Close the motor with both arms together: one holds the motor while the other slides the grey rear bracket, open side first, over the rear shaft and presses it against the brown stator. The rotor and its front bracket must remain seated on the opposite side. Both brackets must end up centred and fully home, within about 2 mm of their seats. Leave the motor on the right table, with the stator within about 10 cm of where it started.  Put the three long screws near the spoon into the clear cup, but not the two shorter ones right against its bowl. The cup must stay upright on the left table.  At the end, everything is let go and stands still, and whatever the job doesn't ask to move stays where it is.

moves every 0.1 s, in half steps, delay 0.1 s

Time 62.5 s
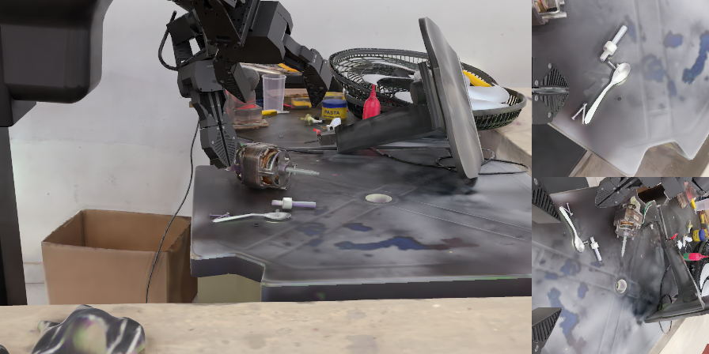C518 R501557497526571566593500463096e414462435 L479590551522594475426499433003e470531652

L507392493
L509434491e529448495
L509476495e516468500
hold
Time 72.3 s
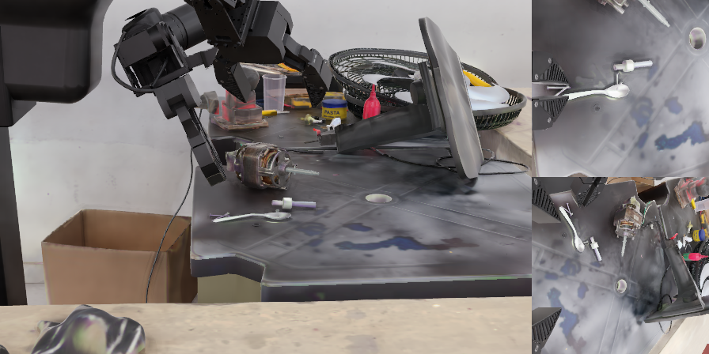C518 R501557497526571566593500463096e414462435 L477601540544590492498492400014e481523616

L501558504501494492500
L500544504503496494500
L496536503
L498524500
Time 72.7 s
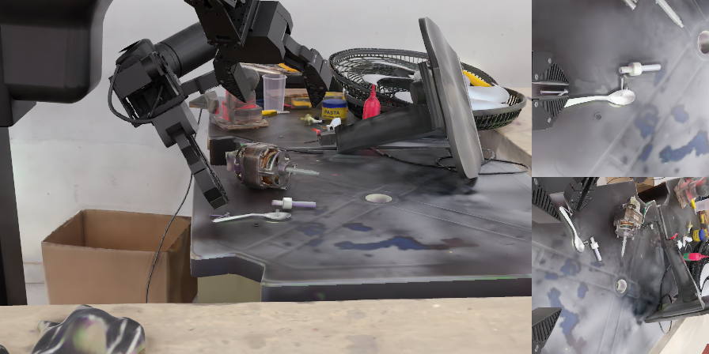C518 R501557497526571566593500463096e414462435 L477610540547588494500493400014e477532616

L498522500
L498512500500500500495
L498504500500500500495
L498504502500500500495
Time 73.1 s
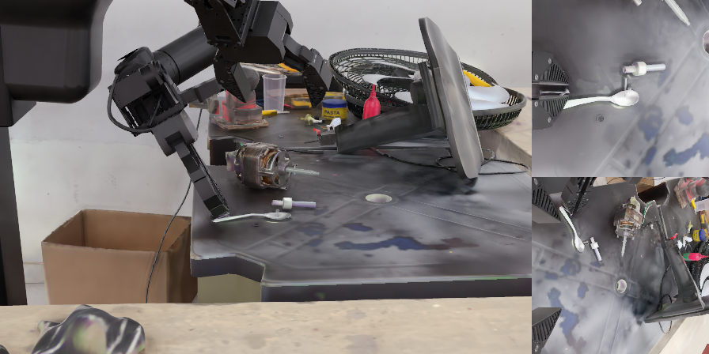C518 R501557497526571566593500463096e414462435 L477613540548588494501493400010e475534616

L498504500500500500495
L498504500500500502495
L498504500500500502495
L500504502
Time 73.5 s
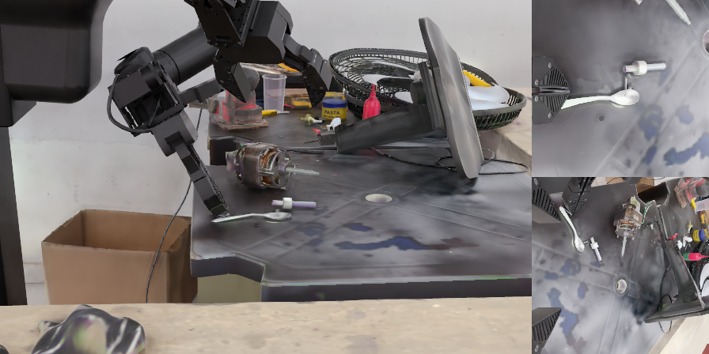C518 R501557497526571566593500463096e414462435 L477613540547588494501493400004e475534616

L500504504
L500504504
L492492503501500506506
L484480502501500512500
L490446501501500512500e525458507
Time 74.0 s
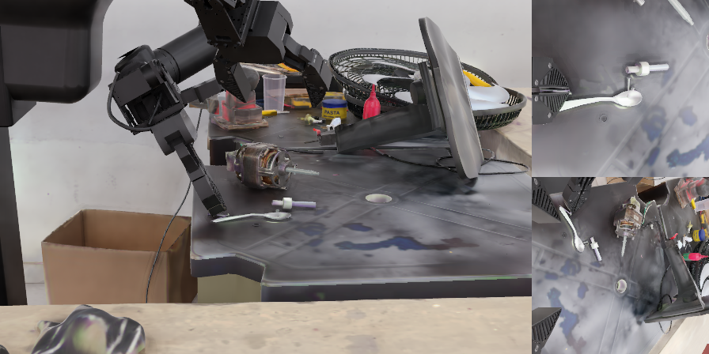C518 R501557497526571566593500463096e414462435 L475612540543590495501494400004e477531617

L500418498499500510500e536428498
L505390491496502516500
L503378490497504526500
L509368491495502528500
